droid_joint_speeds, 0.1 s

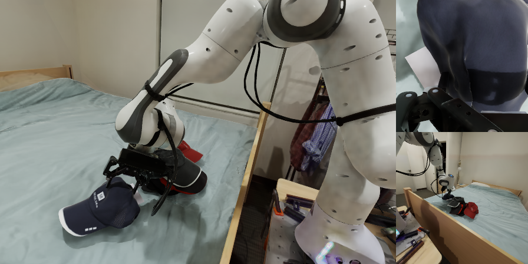R joints 2 31 10 -121 47 166 17, 621 140 93, 26 32 -91, 71 58 41, 83. Camera 199 529 570, 35 -84 -41, -90 -42 9

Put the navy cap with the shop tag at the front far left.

[0.00, 0.00, 0.00, 0.00, 0.00, 0.00, 0.00, 0.50]
